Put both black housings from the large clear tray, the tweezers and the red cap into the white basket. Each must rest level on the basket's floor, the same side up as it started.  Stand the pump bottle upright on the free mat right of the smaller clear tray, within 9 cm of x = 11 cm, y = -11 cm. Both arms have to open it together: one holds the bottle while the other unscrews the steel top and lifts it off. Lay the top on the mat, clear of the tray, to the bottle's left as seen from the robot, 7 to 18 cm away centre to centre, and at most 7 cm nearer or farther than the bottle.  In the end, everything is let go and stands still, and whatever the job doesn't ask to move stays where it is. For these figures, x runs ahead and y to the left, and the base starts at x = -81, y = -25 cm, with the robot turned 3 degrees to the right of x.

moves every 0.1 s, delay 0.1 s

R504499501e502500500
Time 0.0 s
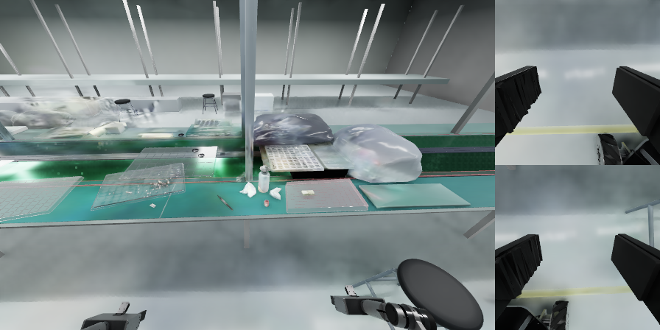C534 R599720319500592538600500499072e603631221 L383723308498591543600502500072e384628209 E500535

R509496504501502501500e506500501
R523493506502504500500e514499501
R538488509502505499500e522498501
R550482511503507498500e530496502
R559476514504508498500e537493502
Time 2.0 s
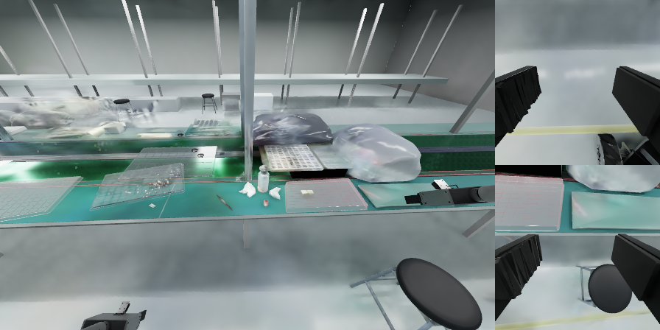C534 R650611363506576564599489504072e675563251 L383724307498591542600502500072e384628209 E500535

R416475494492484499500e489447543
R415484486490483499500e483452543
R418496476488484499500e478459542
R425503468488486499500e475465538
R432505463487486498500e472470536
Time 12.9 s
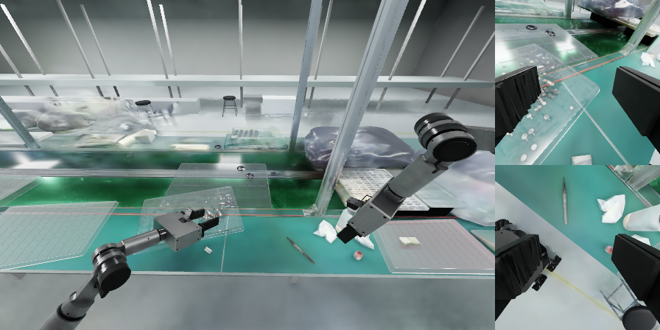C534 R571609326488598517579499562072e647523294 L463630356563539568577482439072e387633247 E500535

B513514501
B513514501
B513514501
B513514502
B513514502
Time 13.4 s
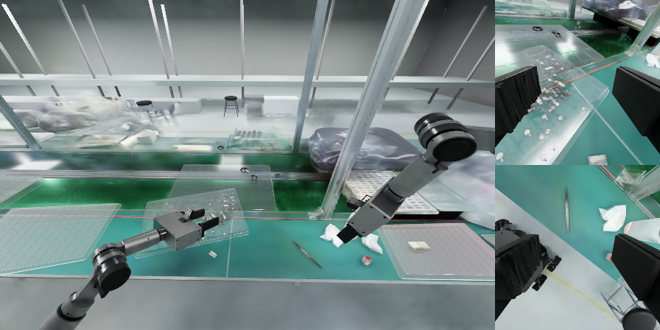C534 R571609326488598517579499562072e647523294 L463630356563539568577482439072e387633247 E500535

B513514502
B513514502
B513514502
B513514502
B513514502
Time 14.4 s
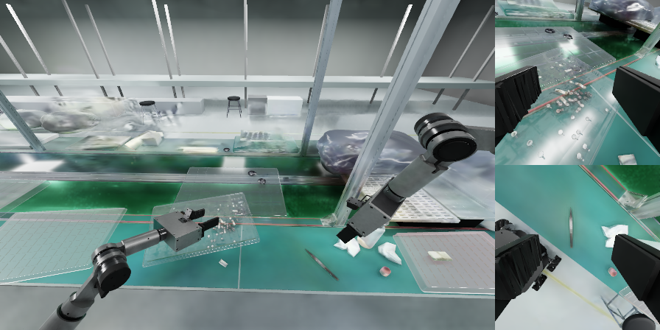C534 R571609326488598517579499562072e648523294 L463630356563539568577482439072e387633247 E500535

B509510501
B506506501
hold
hold
hold
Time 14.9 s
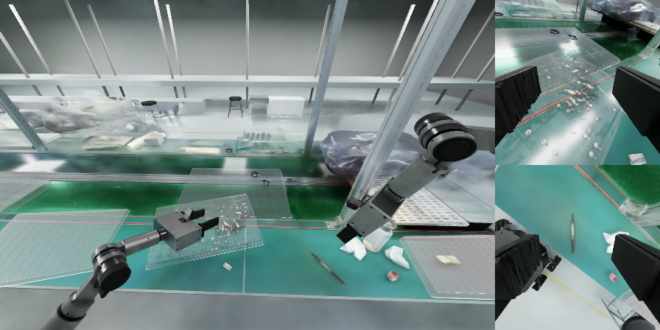C534 R571609326488598517579499562072e647524294 L463630356563539568577482439072e387633247 E500535

hold
R501504502501501500500e499500501
R500515509503503499500e496501505
R500528515505505499500e491503509
R500539517506505499500e488504512
R500546516507503499500e485506515
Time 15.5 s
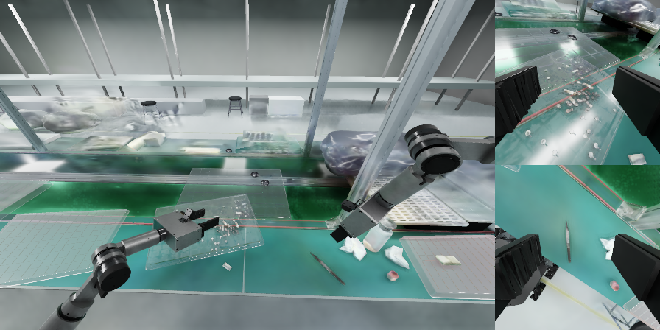C534 R571617332489596524583496556072e645525297 L463630356563539568577482439072e387633247 E500535

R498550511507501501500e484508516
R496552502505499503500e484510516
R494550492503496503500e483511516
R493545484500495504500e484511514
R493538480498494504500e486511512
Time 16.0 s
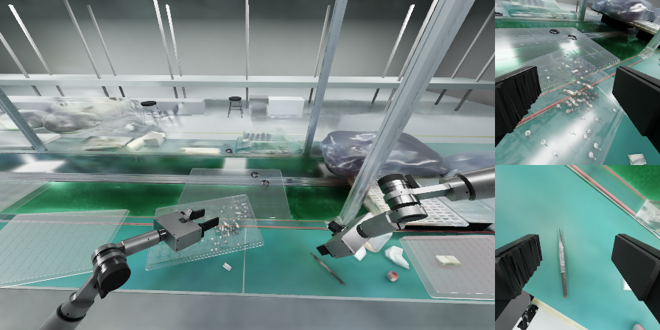C534 R567643334483593533582495556072e637529305 L463630356563539568577482439072e387633247 E500535

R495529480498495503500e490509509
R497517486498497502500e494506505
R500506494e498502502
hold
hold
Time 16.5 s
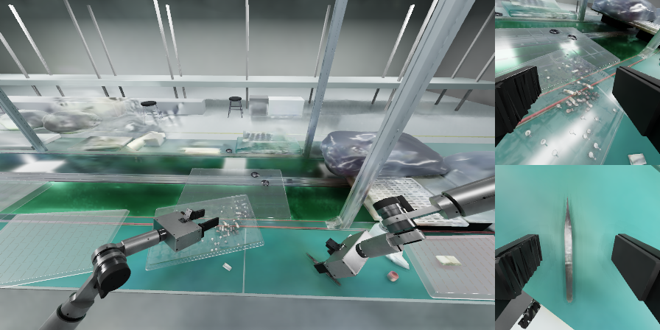C534 R565653327477593529579500561072e633532308 L463630356563539568577482439072e387633247 E500535

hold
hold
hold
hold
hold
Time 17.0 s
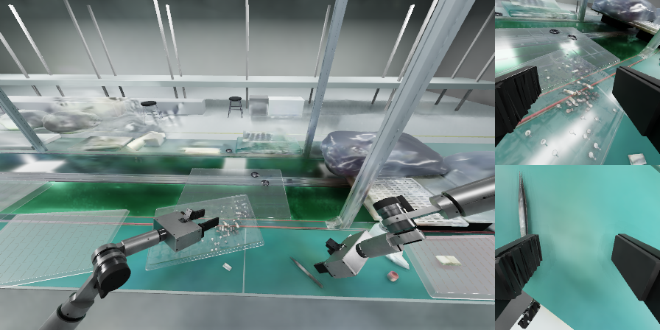C534 R565653327477593529579500561072e633532308 L463630356563539568577482439072e387633247 E500535

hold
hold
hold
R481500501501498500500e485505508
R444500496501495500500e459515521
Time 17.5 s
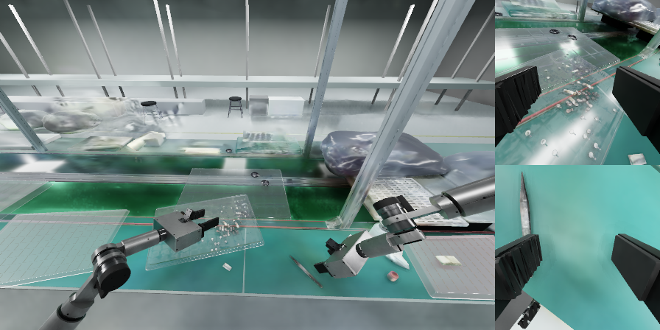C534 R564653327477593530579500562072e631533309 L463631356563539568577482439072e387633247 E500535

R437501490500494500500e454518521
R467501491499496500500e477510510
R494501497
hold
hold
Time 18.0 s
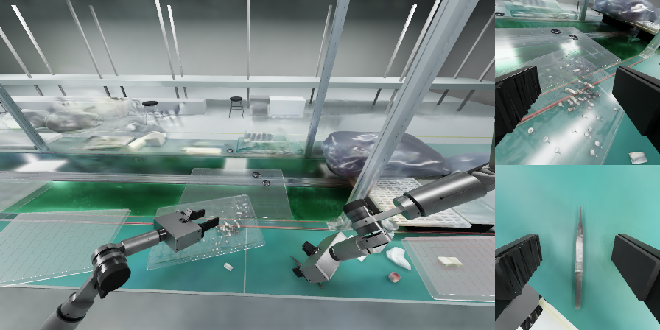C534 R546653325475593528575500567072e618538315 L463631356563539568577482439072e387633247 E500535

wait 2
R500501500500500500460
R501502500500501500460
R501502500500501501485
R500502500500500501495
R501502500
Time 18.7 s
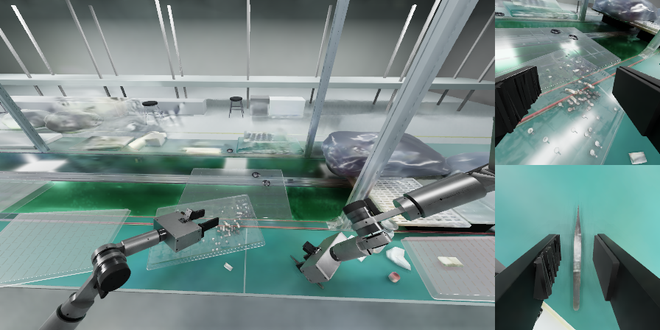C534 R546654325475593529575500566033e619538315 L463631356563539568577482439072e387633247 E500535

R501502500500501500500
R501503500
R501503500
R501502500e495497501
R501502500500501500500e494497501
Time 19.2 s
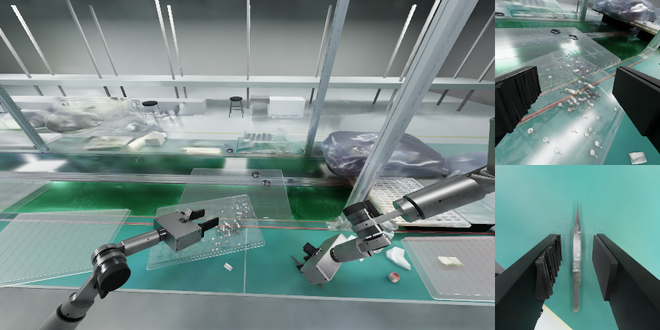C534 R547656325475593529576500565032e619539315 L463631356563539568577482439072e387633247 E500535

R500502500
R500503500
R501503500500501500500
hold
R500501500
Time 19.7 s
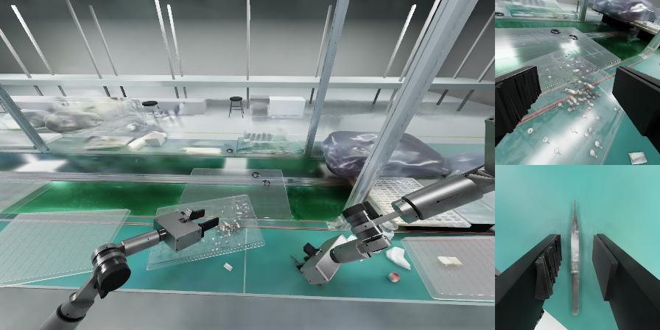C534 R547657325476592529577500564032e618539315 L463631356563539568577482439072e387633247 E500535

R500502500
R500503500
R500503500
R500502500
R500502500
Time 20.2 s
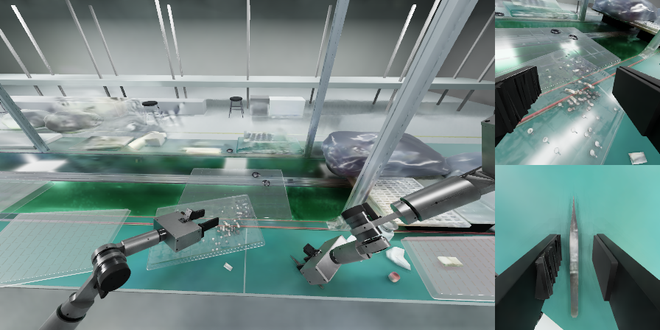C534 R548658325476593529577500564032e617540315 L463631356563539568577482439072e387633247 E500535

R500503500
R500503500e495498501
R500502500e495497501
R500502500
R500503500
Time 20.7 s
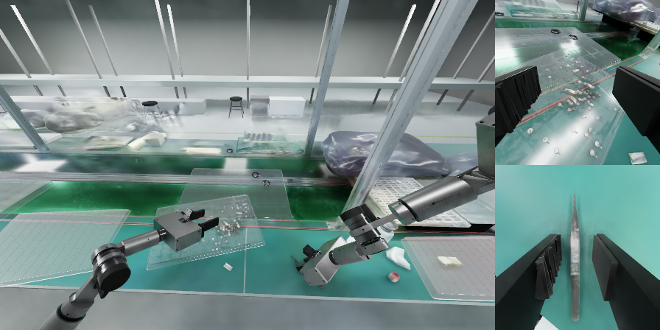C534 R547659325476593529577500564032e616540316 L463631356563539568577482439072e387633247 E500535

R500503500
R500503500
R500502500
R500500500
hold
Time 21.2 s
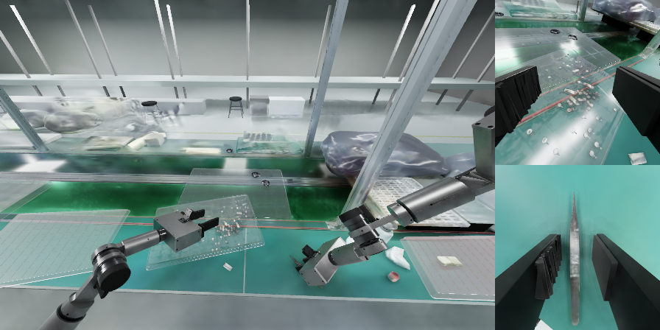C534 R547660325475592529577500564032e615540316 L463631356563539568577482439072e387633247 E500535

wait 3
R500499500
R500499500500500499495
R500499500500500499495
R500499500500500500491
R500500500500500500495
R500500500500500500491
